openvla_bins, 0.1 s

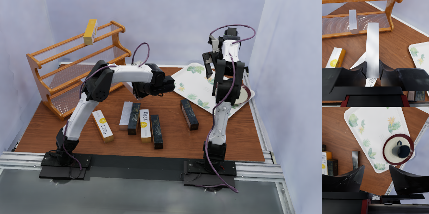R 260 -161 1364, -20 23 95, 94 -21 25, 84. L -115 -78 1369, -52 -18 83, 81 -41 42, 31. Camera 1005, 1 -74 -67

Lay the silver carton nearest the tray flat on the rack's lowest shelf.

113 141 121 129 130 131 250 115 121 141 126 125 123 0
